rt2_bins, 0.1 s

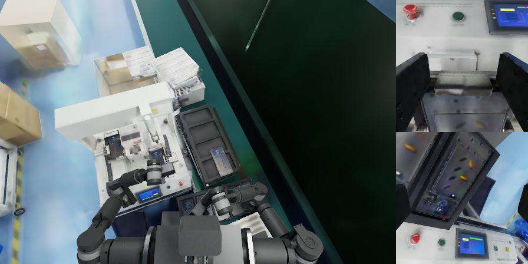R 162 11 167, -18 28 -94, -74 60 32, 86. L 349 201 154, 5 2 -100, -35 94 0, 51. Camera 60 12 1284, 46 -1 -89, 0 -100 1

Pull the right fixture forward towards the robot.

0 128 128 128 128 128 128 0 128 128 128 128 128 128 1
